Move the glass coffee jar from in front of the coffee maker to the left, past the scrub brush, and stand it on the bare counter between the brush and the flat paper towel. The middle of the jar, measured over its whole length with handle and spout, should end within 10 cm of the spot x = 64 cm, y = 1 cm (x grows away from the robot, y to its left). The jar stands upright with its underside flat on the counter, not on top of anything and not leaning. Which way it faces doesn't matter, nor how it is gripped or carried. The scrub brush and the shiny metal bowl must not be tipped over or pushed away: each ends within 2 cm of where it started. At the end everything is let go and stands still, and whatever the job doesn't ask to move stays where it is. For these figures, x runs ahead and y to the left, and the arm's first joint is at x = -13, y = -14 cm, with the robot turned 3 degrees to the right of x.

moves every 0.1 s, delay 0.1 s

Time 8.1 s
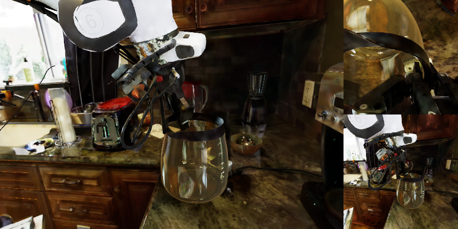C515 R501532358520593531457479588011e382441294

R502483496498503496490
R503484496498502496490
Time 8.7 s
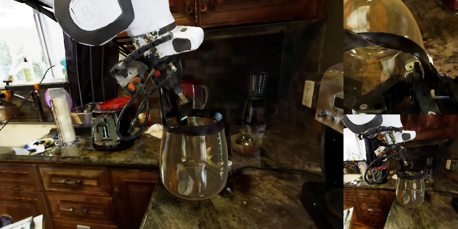C515 R502530358522593530458482589011e380441294

R499493499
R499498499
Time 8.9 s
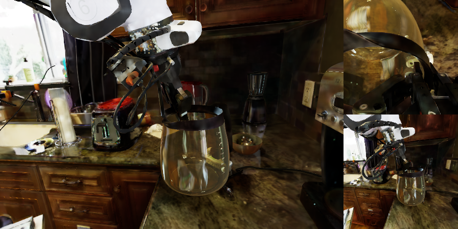C515 R502528358524593529458483589011e378441293

hold
R500503500
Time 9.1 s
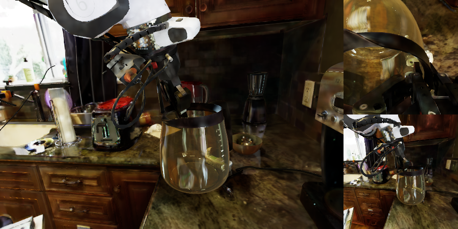C515 R501527357524593529458483589011e378441293

R500504500
R500503500
R500503500
R501503500
R501503500
R501502500
